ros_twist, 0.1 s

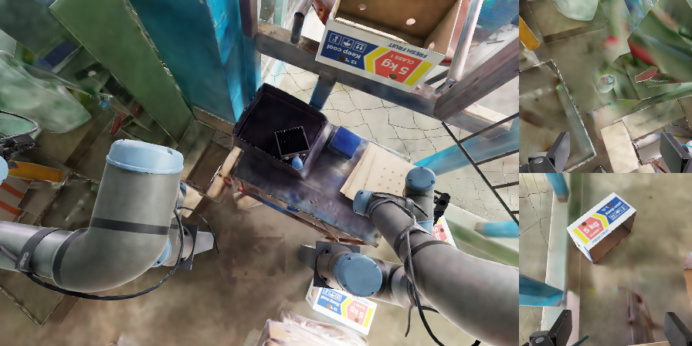R 242 -587 612, -18 -44 -88, -92 39 0, 87. L 220 704 887, 34 9 -94, 72 -67 19, 88. Camera 80 -9 1626, 22 3 -97, 12 -99 0

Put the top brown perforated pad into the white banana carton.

right_twist: {linear: {x: 0.019, y: 0.051, z: 0.004}, angular: {x: 0.00, y: 0.00, z: 0.00}}
right_gripper: {position: 0.088}
left_twist: {linear: {x: 0.000, y: 0.000, z: 0.000}, angular: {x: 0.00, y: 0.00, z: 0.00}}
left_gripper: {position: 0.088}
